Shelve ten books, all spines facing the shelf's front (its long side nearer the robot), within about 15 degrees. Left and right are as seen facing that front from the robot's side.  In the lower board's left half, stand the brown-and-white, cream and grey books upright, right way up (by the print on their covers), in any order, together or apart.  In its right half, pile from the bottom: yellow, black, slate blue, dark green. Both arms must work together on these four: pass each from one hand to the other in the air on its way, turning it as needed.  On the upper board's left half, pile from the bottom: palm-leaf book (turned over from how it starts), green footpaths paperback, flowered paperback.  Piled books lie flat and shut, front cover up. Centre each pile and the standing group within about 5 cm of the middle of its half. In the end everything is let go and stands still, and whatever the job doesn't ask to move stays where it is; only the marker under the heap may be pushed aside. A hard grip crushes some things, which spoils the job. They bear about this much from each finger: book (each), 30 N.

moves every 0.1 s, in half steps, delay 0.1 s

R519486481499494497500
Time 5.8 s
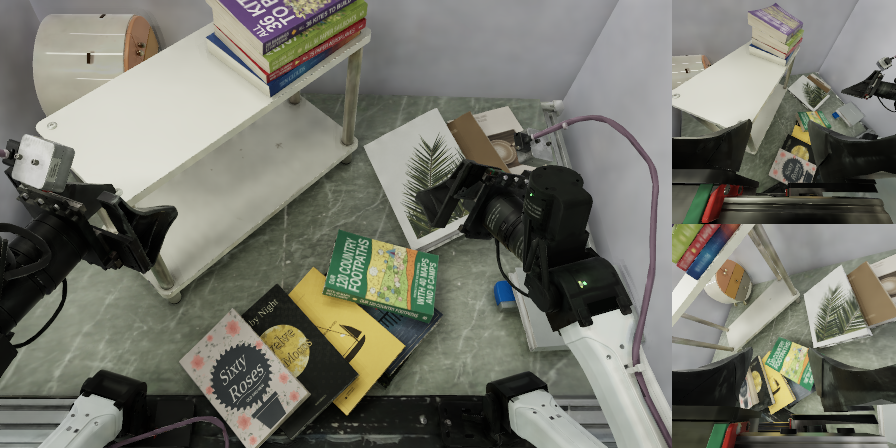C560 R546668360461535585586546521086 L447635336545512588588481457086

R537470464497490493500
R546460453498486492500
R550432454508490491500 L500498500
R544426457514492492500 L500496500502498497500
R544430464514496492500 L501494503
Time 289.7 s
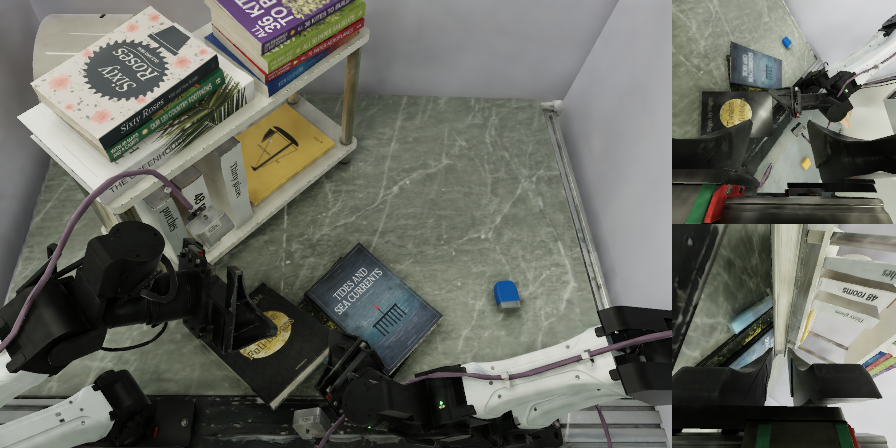C560 R506717320436552557459414532019 L480673316582546533556445438085

R489474495503498514491
R489472495501498513491
R488472497501498513490
R486472496501498513490
R488472497501498513490
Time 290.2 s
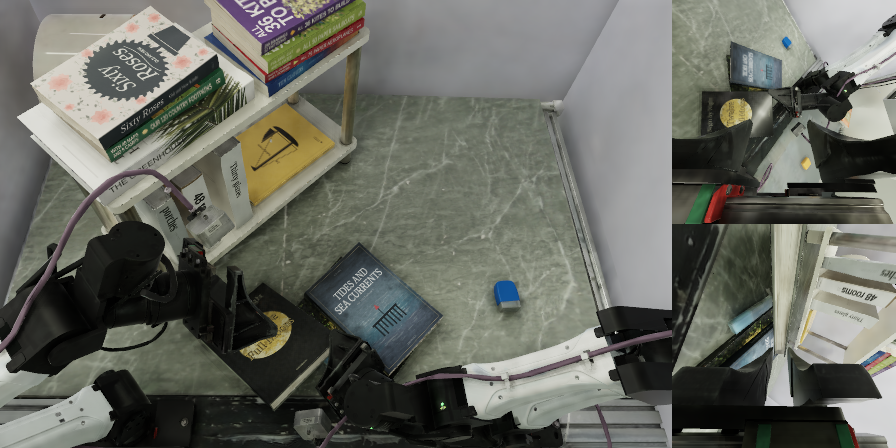C560 R506717320436551558459414531019 L480673316582546533556445438085

R489474495500500512490
R490480496499500509490
R494488499
R494492499
R494494499
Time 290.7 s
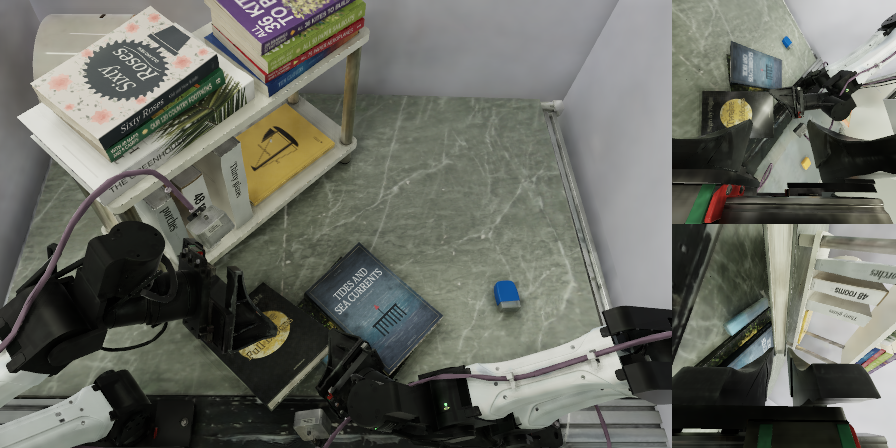C560 R505714319434548557463412530019 L480674315582546533556445438085

R494494501
R494494501
R494494501
R494494499
R494494499
R496496500
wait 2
R500500500493498489490 L490500508512500507496
R503500502484496476490 L481500516527502514500
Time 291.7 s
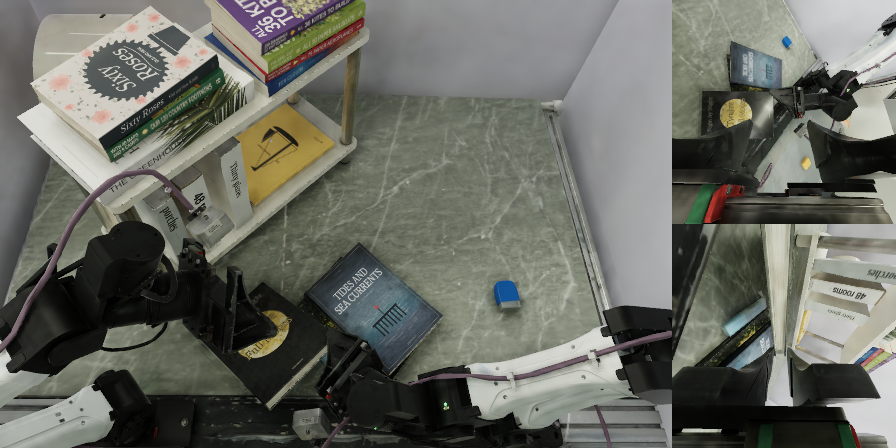C560 R504713319433548557463412530018 L480674315582546533556445438084

R497488508476496471490 L474494524538502522491
R497486512470496469490 L469492528546502524493
R496486514469498471490 L467488527550502526489
R492488514469498471490 L464490527550502526493
R489488514469498471490 L461488528550502526490
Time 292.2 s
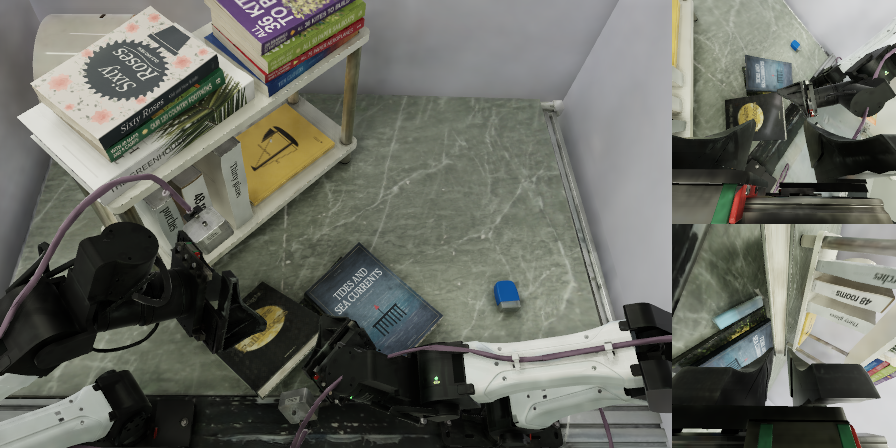C560 R501706323440561551453421539018 L477671318579547540558465427071

R489488514466500472490 L458484530550502526494
R490490515466500472490 L458480530550502526490
R492490516466500472490 L459478528550502526493
R500500507473498479490 L468486520537500521495
R502504504478498482490 L472488518530500516493
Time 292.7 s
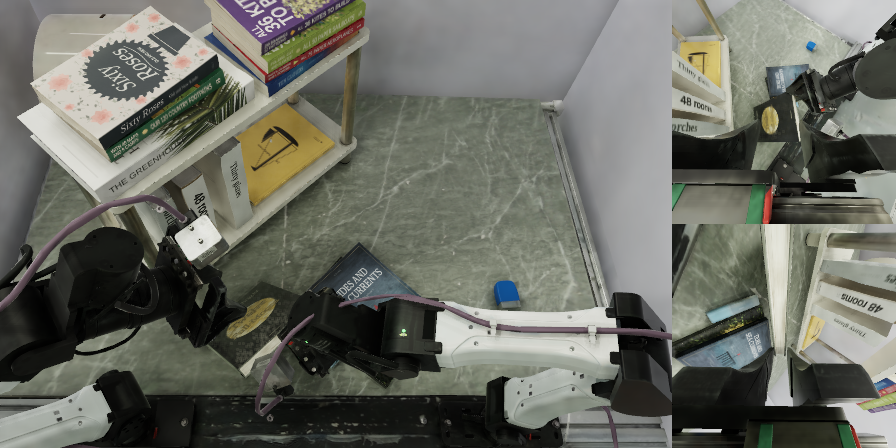C560 R496700328450576542445435552018 L471668321574545549558493419058

R503504502481496486490 L478490517525498513494
R498502503482498487490 L479488515521498511500
R497502505484498488490 L481488512520498510500
R498504503486498489490 L484488511517498506500
R503506499489496491490 L486492508513498506500
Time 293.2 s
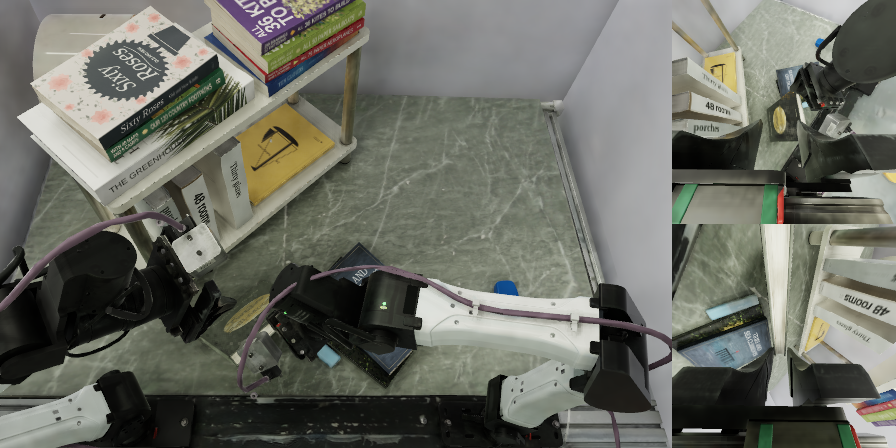C560 R493698331455581537442442557018 L469666323572544553556507418051

R502504501490496494490 L489494507510498504500
R502502501493498496490 L491494504508498503500
R498500503492498497490 L493494503507498500500
R496500502494498499490 L493494503506498499500
L492494505
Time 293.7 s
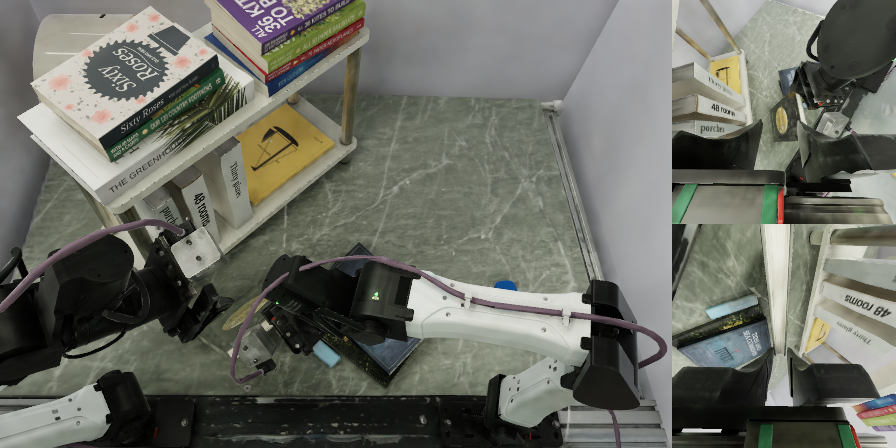C560 R492697332456583535442444559018 L468666323572544554555511417051

L491494506
L494496506
L495496504
L495496504
L497498505
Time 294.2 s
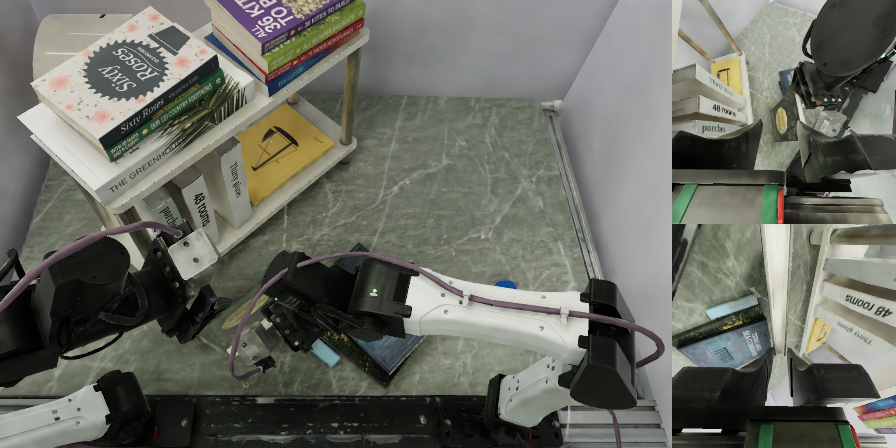C560 R492697332456583534442445560018 L468665322572543554555512417051

L497498505
L499500506
L500500504
hold
hold
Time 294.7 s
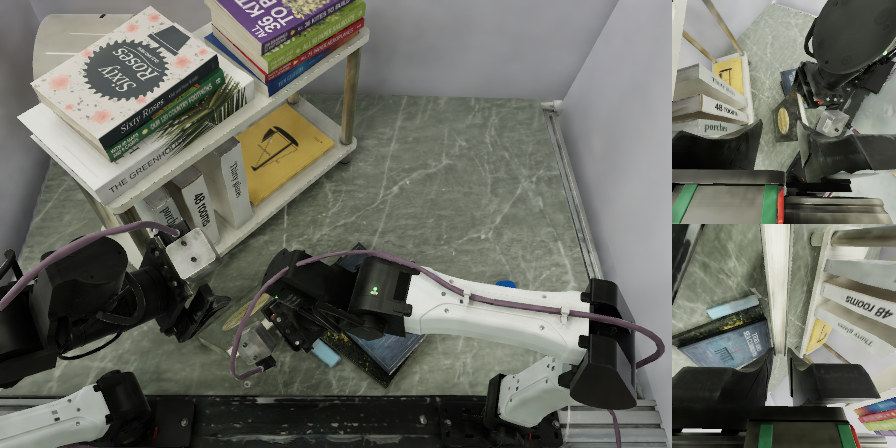C560 R492697332456583533441445560018 L467665323572542555556513418051

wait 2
R502504501
R502510501
R499510502500500500514
R499508502500500500507
R496508502500500500508
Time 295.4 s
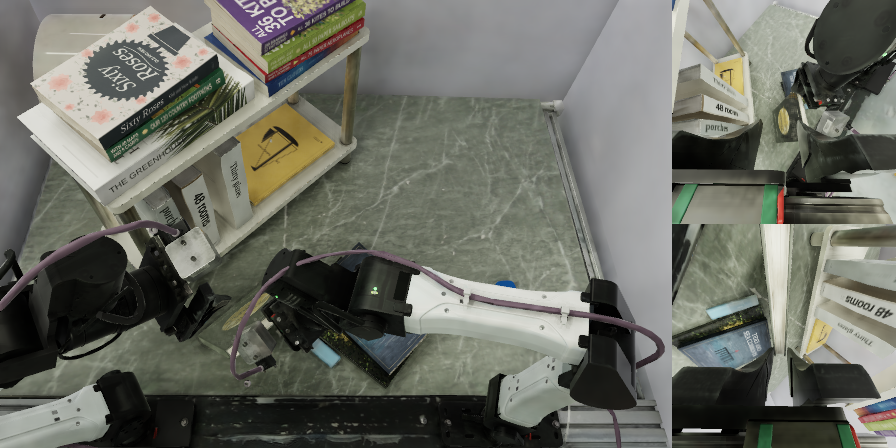C560 R492697332456583533442445560023 L467665323572542556556513418051

R496510502
R491516504500500500500
R486522503
R485530502
R487536501498500496500
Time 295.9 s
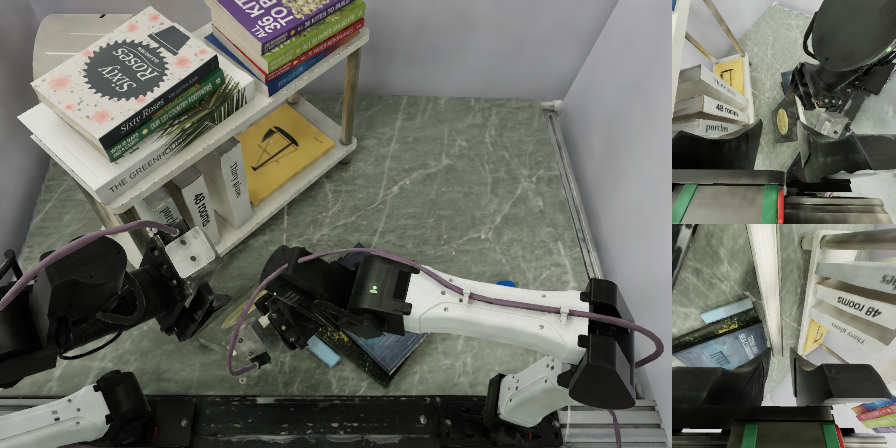C560 R490695333453581534444442559027 L467665323572542556556513418051

R490536501
R492536497
R495540497497500493500
R500540496495500492500
R506540494496500491490
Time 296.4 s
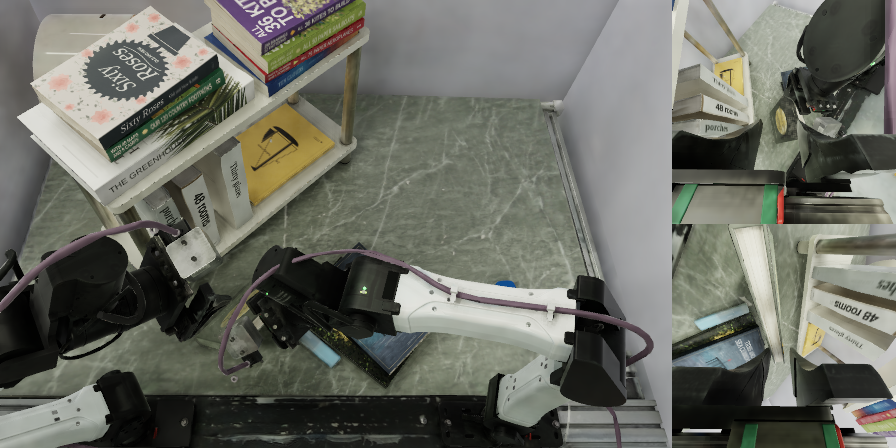C560 R487697334451580535445441559027 L467665323572542556556513418051

R511538490496500491490
R514538490496500491483
R515540488496500491485
R516538489496500491486
R515534491496500491487
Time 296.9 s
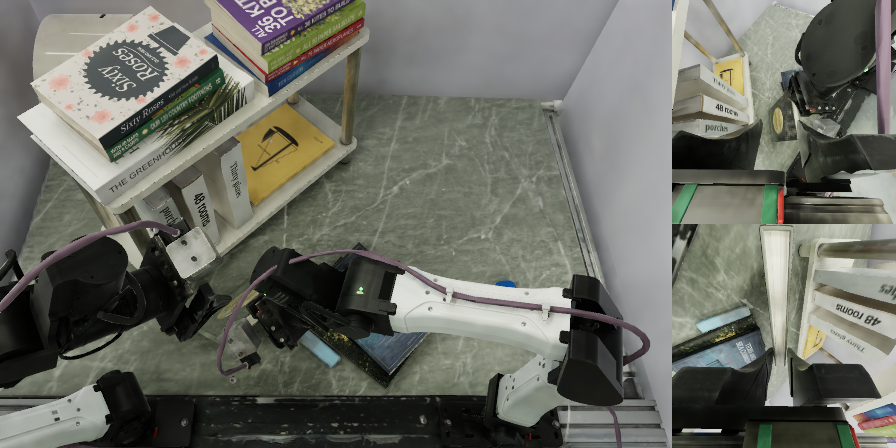C560 R486698334451581533444442559019 L467665323572542556556513418051

R514532492498500492492
R514532492498500492492
R514532492498500492492
R513528491498500492490
R514526492498502492490
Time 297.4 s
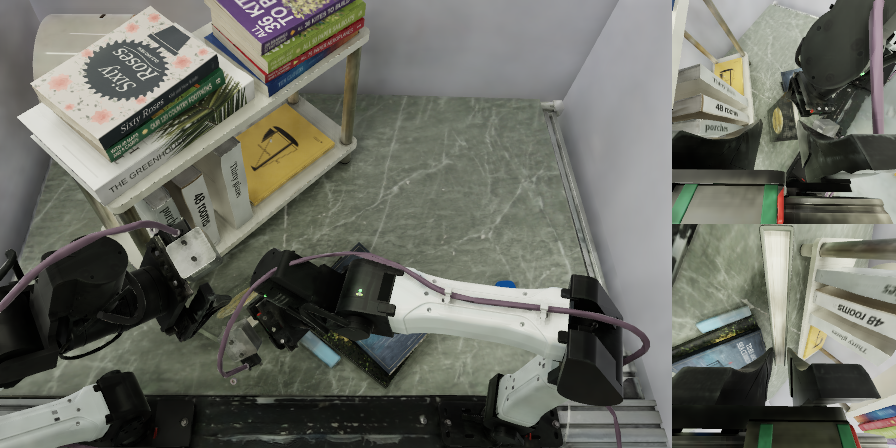C560 R486699334451580534444441559018 L467665323572542556556513418051

R516524493496502491490
R516524493496502491490
R518522494496502491490
R516522493496502491490
R518522494495502490490
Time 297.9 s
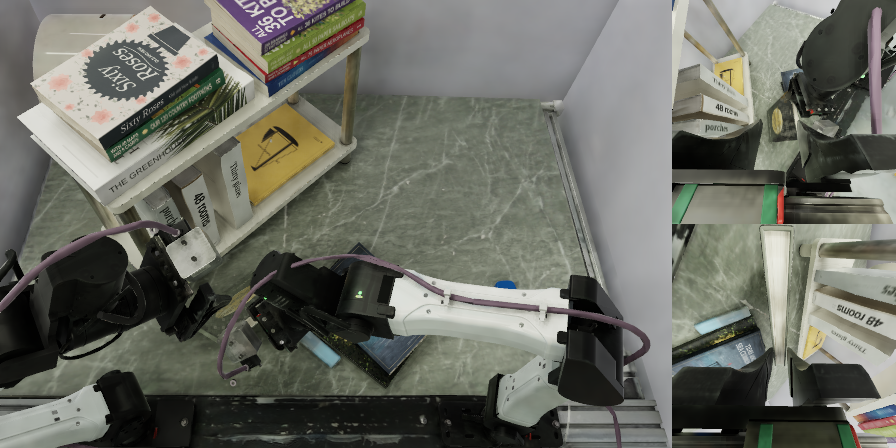C560 R486700334451580534444441558018 L467665323572542556556513418051

R518520494495502490490
R516520493494502491490
R516520493496502491490
R515518495496502491490
R515518495495500492490
R512516496495500492490
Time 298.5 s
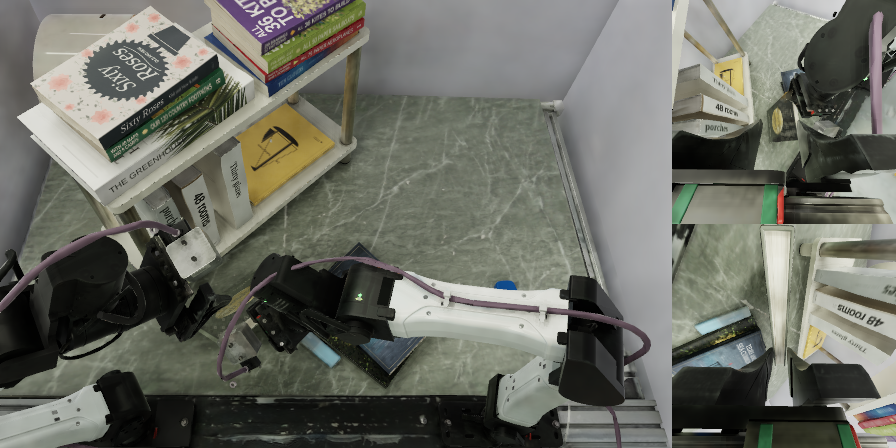C560 R486700333451580535445441558018 L467665323572542556556513418051

R511516497495500492490
R511514497495500492490
R511516497495500492490
R511514497495500492490
R511514497495500492490
R511514497495500492490
R511514497495500492490
R511514497495500492490
R511514497495500492490
R524500491495500490490
R537486486493502484490
R533464488495488492490
R526442493498474503490
R540446511494466513490 L505490508511502502500
R553450528493462522490 L509482515521504504500
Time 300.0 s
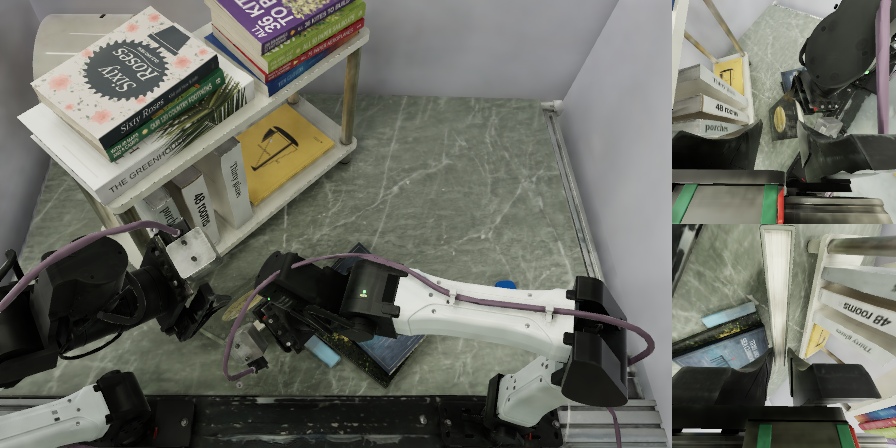C560 R490699333454583531440445558019 L467665323572542556556513418051

R552458535494466525490 L511476521527504505500
R543448544493472531490 L518472523534508507500
R530436550495474535490 L522472525535508508500
R525428551494476536490 L526474523535510508500
R521408549498478541490 L528472522537510509500
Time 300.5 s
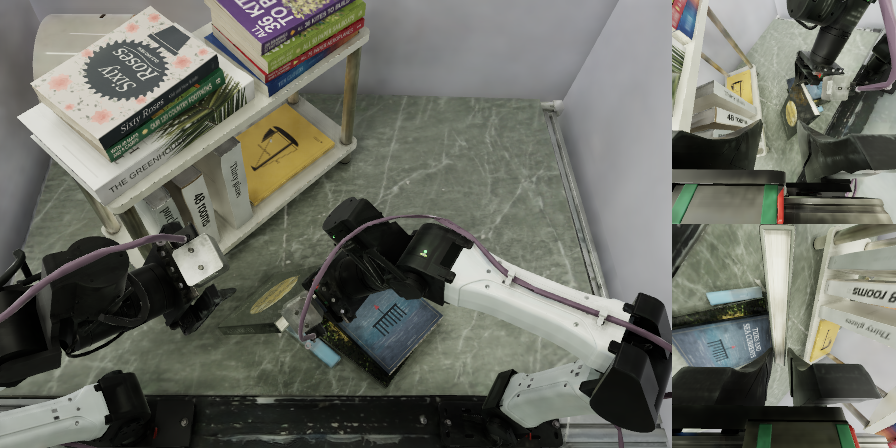C560 R503698341444581515440447560019 L470662326573536558552526419051

R515388547502480546490 L528470522539510510500
R504376543507480549490 L528468520537508509500
R496354540510480556490 L529468521540508508500
R475360529518478551490 L521474515531506507500
R453364523526476549490 L510480514521502504500
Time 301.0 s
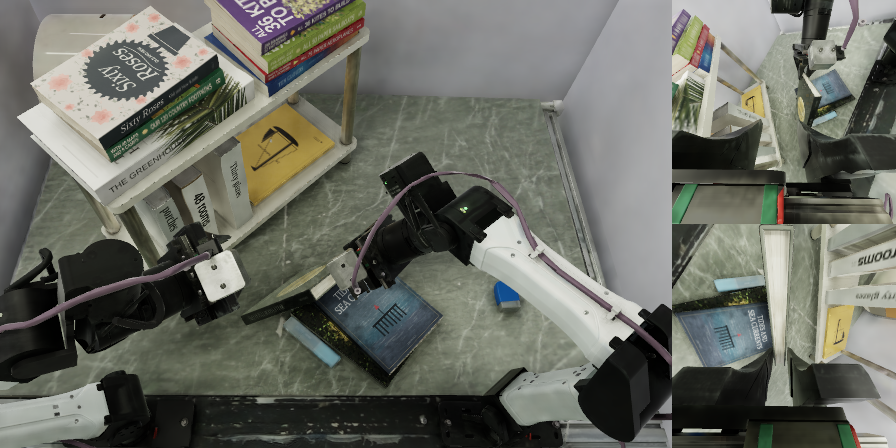C560 R515695348437578504446453570018 L475659328575529559544544422051

R453350530529474556490 L515476514526504504500
R454362528530476554490 L513480510520504503500
R455366531532480551490 L512484507515504502500
R456364534535480550490 L512484507515502502500
R462344535533480556490 L521478508524506503500
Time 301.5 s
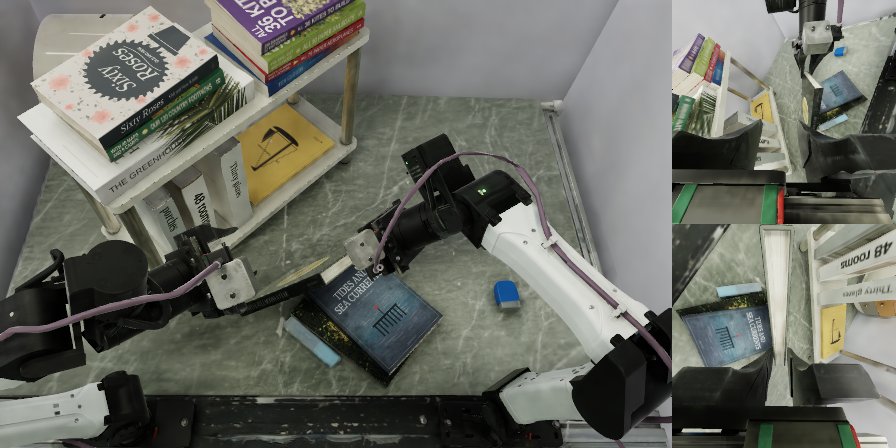C560 R516691349430572500450452572018 L477657330576525560541552426051

R463346536534480554490 L519482507521506504500
R460356534538482549490 L515486507515504502500
R463356529538480549490 L516482508520504503500
R467352527534480552490 L521478508522504502500
R468354529535482550490 L518482504520504503500
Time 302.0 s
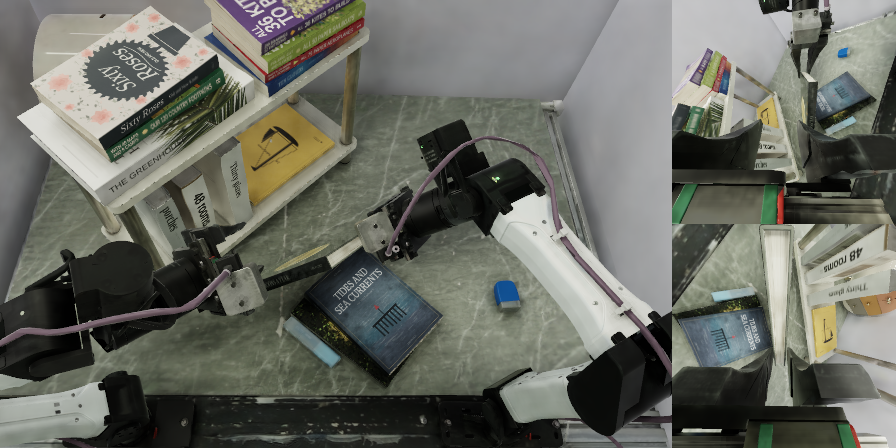C560 R518684352424565499456449574018 L480655331578521560538561430051

R465362525540482546490 L513484506513502501500
R462376516540480542490 L507486504511502502500
R463380517539480539490 L516486508515504502500
R466378524541482540490 L525486509518506502500
R470376529542484538490 L534488510520506503500
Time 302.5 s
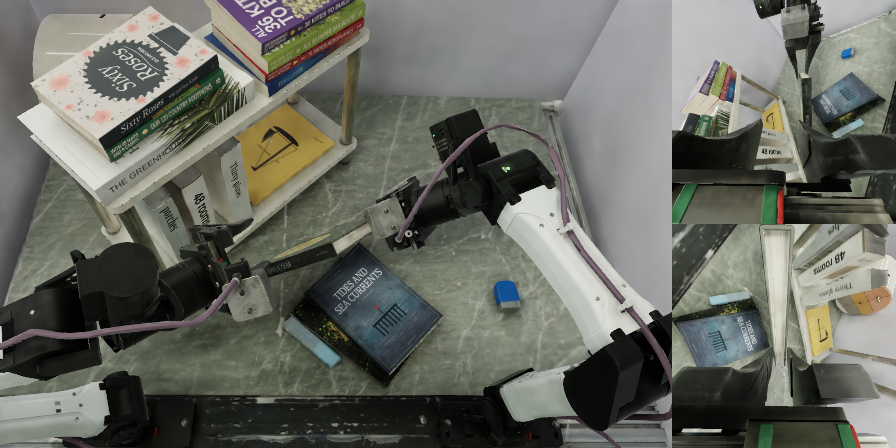C560 R518681353421561499459448575018 L482654331578518559535566433051

R469376530543486536490 L532488508520508503500
R469376528543484536490 L528484504518508502500
R466380524543484536490 L518488504513506501500
R466384521542484535490 L514494504509504501500
R465386518542482535490 L511502505503502502500
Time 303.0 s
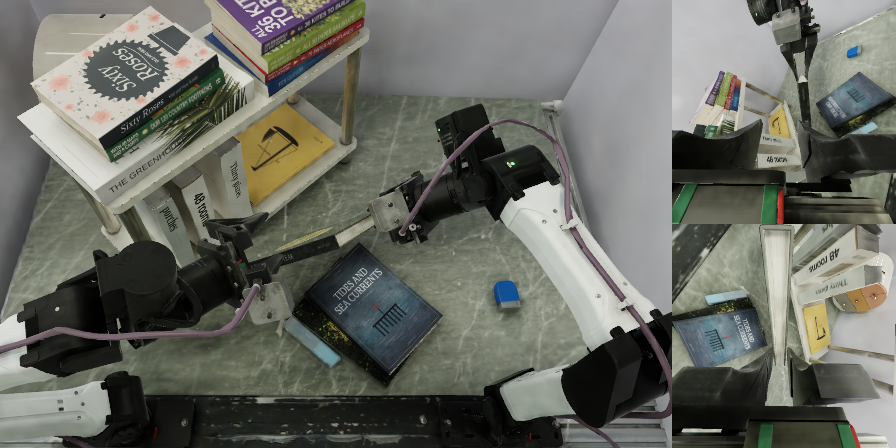C560 R519679355420560501461447575018 L486654333579516559532572438051

R465384518542482535490 L511508505
R465384518542482535490 L510506504
R466390517540484534490 L506500501
R469408511533486530490 L504496500
R474432507526488523490 L504492500
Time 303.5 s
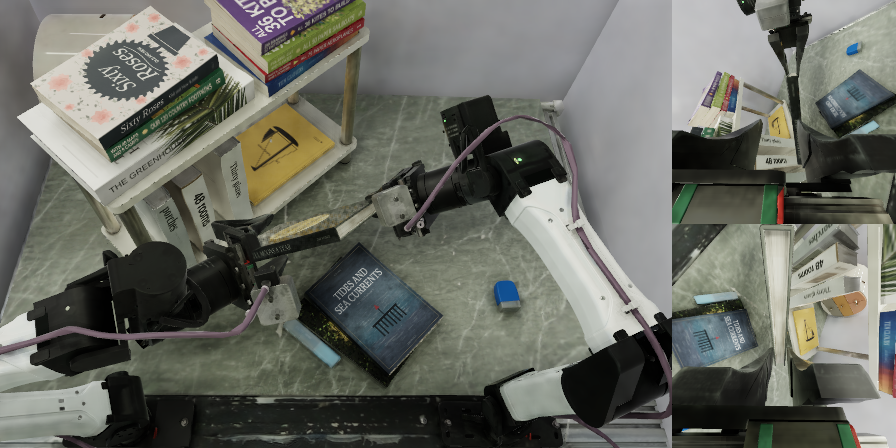C560 R517673357417555503462438569018 L487656334579517559531572438051

R482450503520492517490 L504492500
R488466504514494511490 L504494500
R493484503507498507490 L503494499
R498496503 L502496501
R501504503
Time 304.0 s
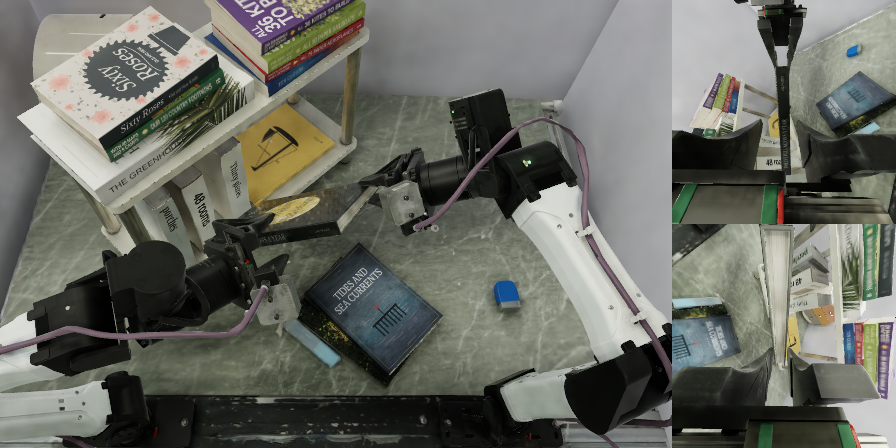C560 R514664357411546504465428560018 L488655334579516559531573438051

R503508502
R503510502
R502510501
R502510501
R502510501
R503510502
R502510501
R502510501
R502508501 L511500512502496497500
R502508501 L522500521503496495500
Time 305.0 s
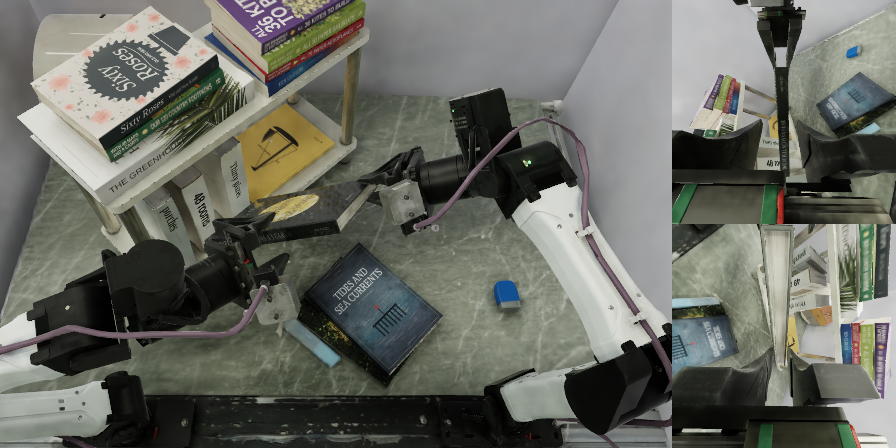C560 R514664357411545504466427560018 L488655334580516558531573439051

R502508501 L522500521503496495500
R502508501 L523504524503494495500
R502508501 L519502519503496495500
R502506501 L514502518503496495500
R502504501 L512496519503496495500
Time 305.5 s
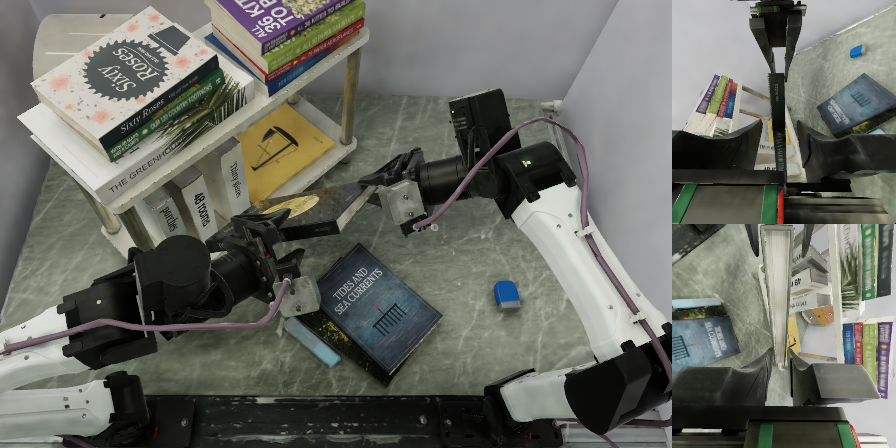C560 R514665357411546504466428561018 L493658338578516560532573439051

L509502515
L510508511500498500500
L507512507
L507512507498498503500
L504510505499498502490
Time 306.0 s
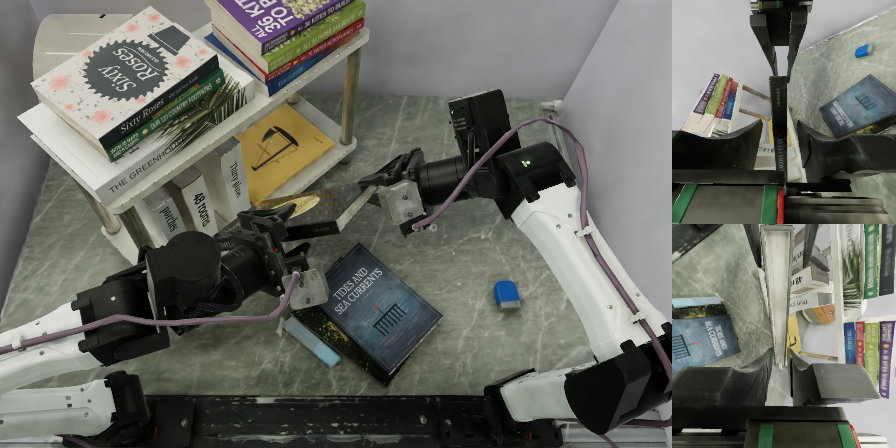C560 R515665358412546505466428561018 L494659340577515562533573440051

L502506504499498502490
L498502503500498500481
L498500503500498500481
L499500502500498500481
L499500502500498500481
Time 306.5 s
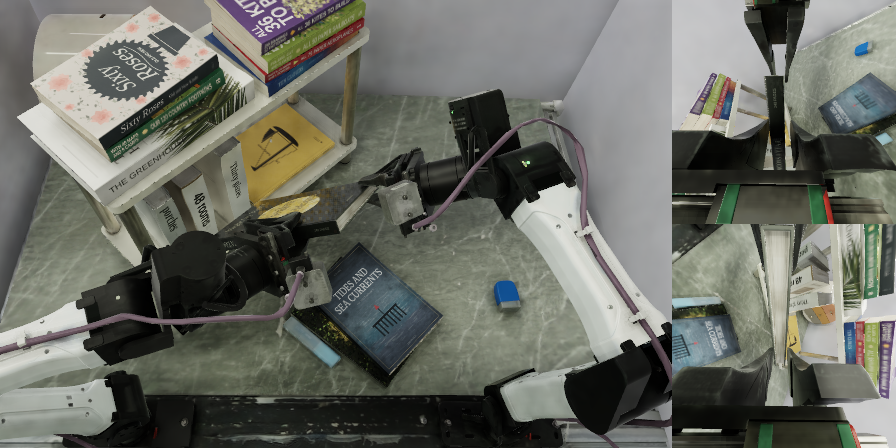C560 R515665358412546505466428561018 L495660340577516562533573440026

L499500502501498498484
L499500502500500500486
L500500500500500500491
L498500499500500500491
L498500499500500500491
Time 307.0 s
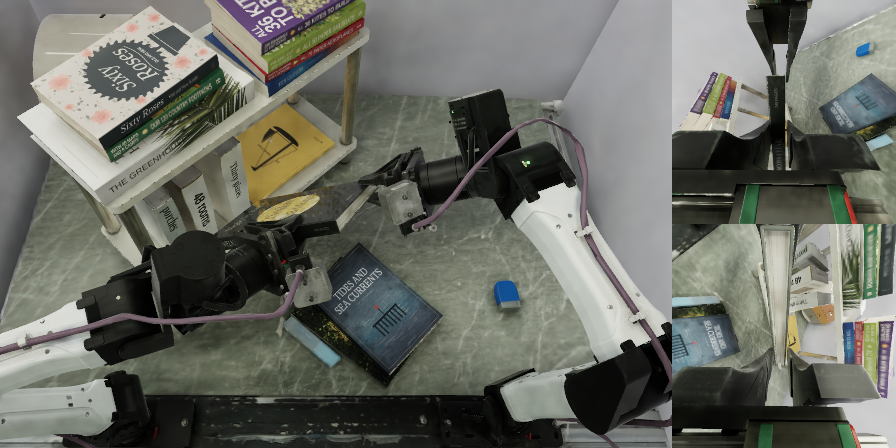C560 R514665358411546505466428560018 L495660341577516562534573440018

hold
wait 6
R501500498498500499530
R501500498498500499530
R516498486497496498525
R531502477492494495500 L502476501504500493490
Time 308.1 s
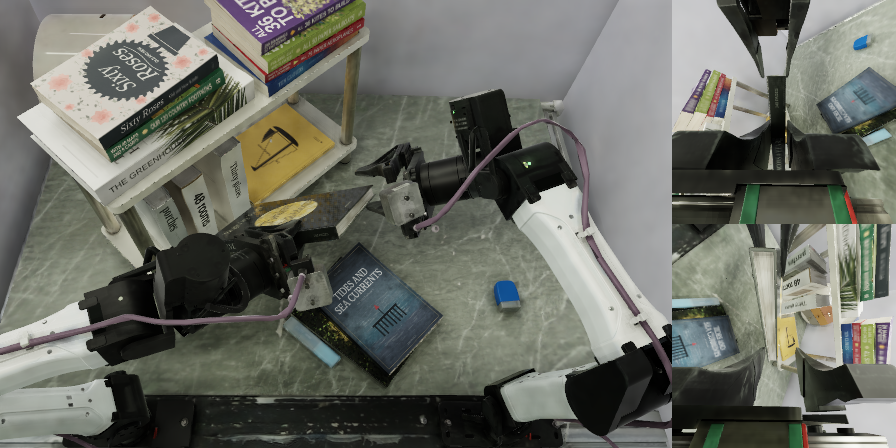C560 R514664357411545504466428560047 L494664341576520562531573439018

R552482485496496500500 L504470500505502492490
R564468495500498504500 L503468502506500490490
R571492514493506507507 L501468506505498492490
R571526526485512509507 L498470511505492492490
R566556534478518510505 L496472514504490493490
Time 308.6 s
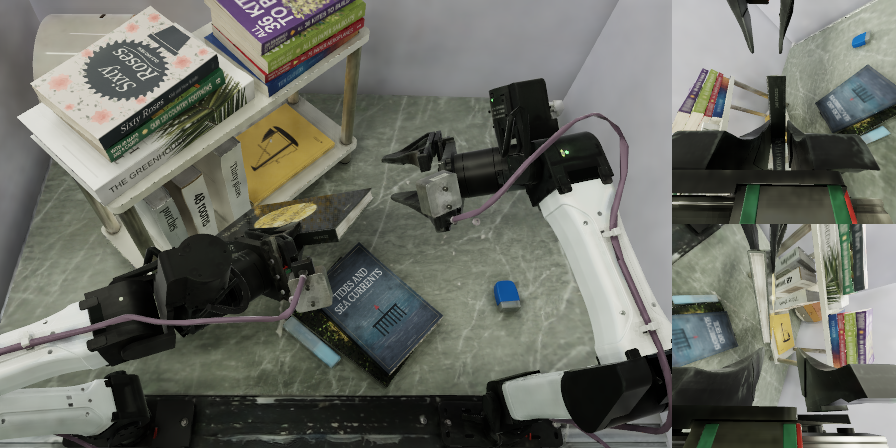C560 R526657358408539508473424560053 L494664340576521562530573439018

R562578536471520513507 L513482532502482501490
R559588537468520513506 L530492550499476509490
R555580537473518514505 L541498559499472513490
R554578538476518516507 L543508560498470515490
R556584539476520516506 L538510559498468515490
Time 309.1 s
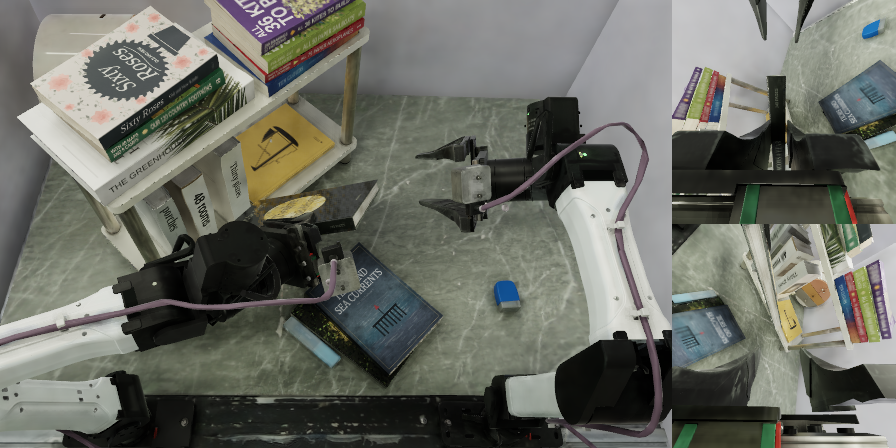C560 R537666364407533516488431571061 L500667346569527567529574439018

R555588537473520516505 L532506558499466516490
R556588535473520516507 L532512558499464516490
R557588533472520518506 L529518556500464519490
R557588529469520519505 L524524553501464522490
R560592525469522519507 L522528551502464523490
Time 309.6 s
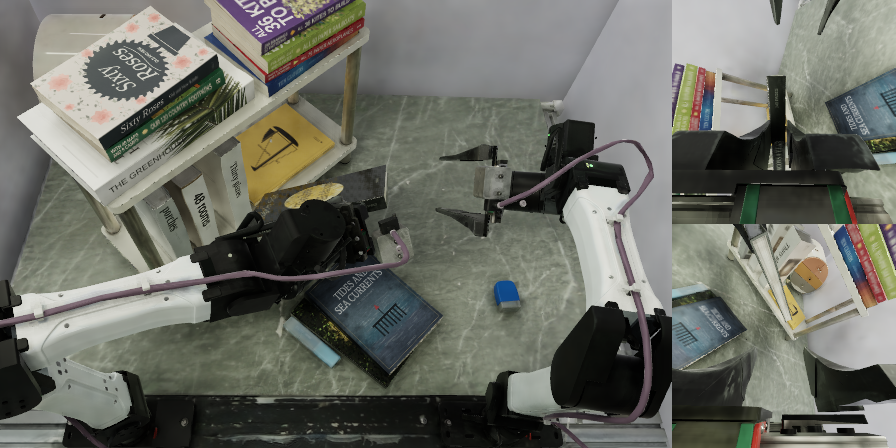C560 R549679371407525527506439579072 L511673358553537576529576442018

R559592523468522520506 L519532549501462524490
R557590519470522521505 L515530547504462524490
R559590515470522521507 L512534545506460525490
R559594511467522522506 L507538542506460528490
R559594508467520522500 L503538540506460528490
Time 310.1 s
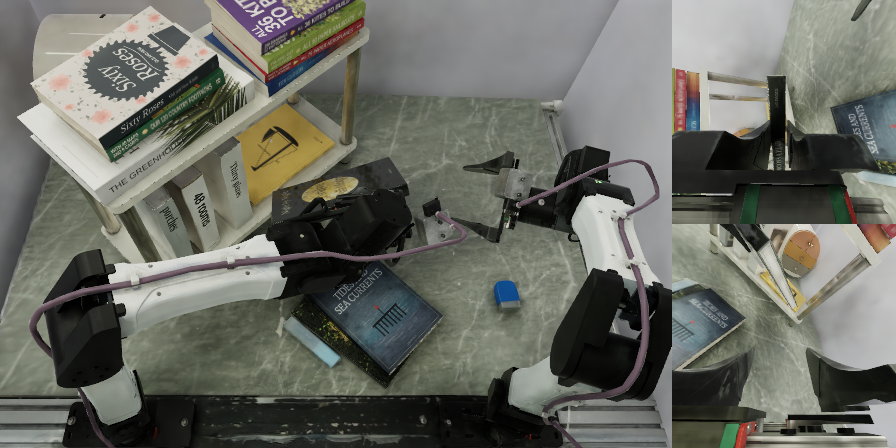C560 R559691375409519537522449583082 L519680367538542582529579446018

R544582501469516519500 L501544543507456530490
R529566495474512515500 L497546543509456531490
R515550488479506511500 L488542538511458531490
R507536488483504508500 L476534535511464528490
R503534488482502506500 L468522529510468525490
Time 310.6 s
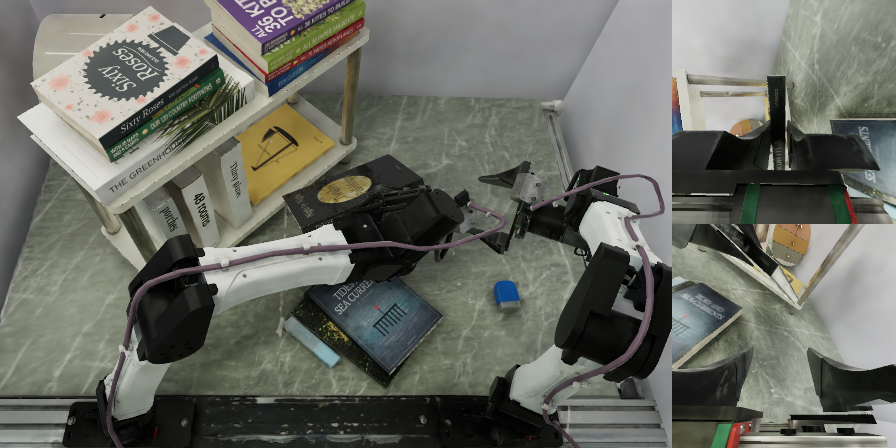C560 R566699377411516543533458585084 L527692376519545588530582452018

R502530489485502505500 L467506527510472522490
R500530488485502505500 L465498525510474518490
R500530488485502505500 L461498525509476520490
R500530486484502507500 L455500524508476521490
R500528488485502505500 L456502522508476521490
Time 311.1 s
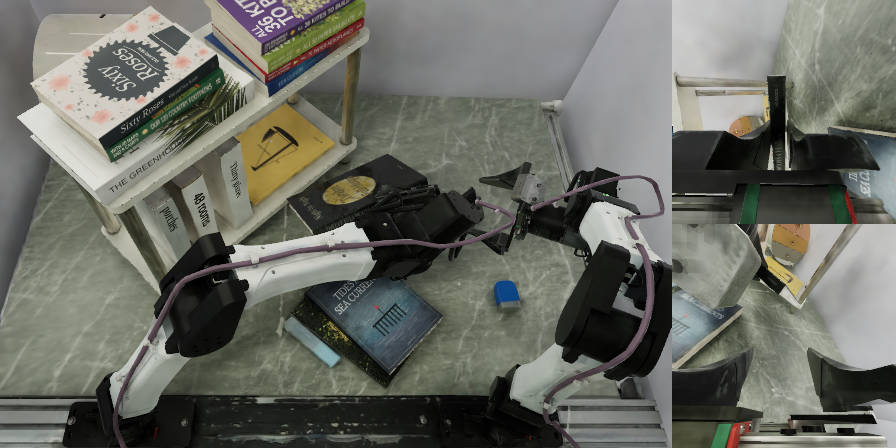C560 R566701377411516543534460585084 L530696380512544589531584455018

R501522491488502504500 L457502520508478521490
R500512493492500502500 L458502518508478521490
R500504496 L458498514508480521490
L458494511508480521490
L455490507506482520490
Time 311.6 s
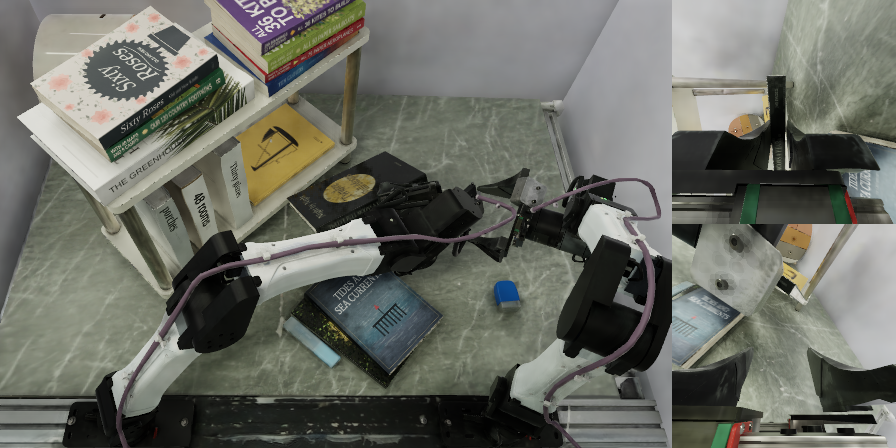C560 R566704375411516542536467587084 L531698382509544590531584456018

R503494507505500496500 L454488506507482519490
R503494507506500494500 L453488504507482519490
R503494507505500496500 L453490504507482519490
R503494507505500496500 L456490506507484519490
R503494507505500496500 L465490504507486516490
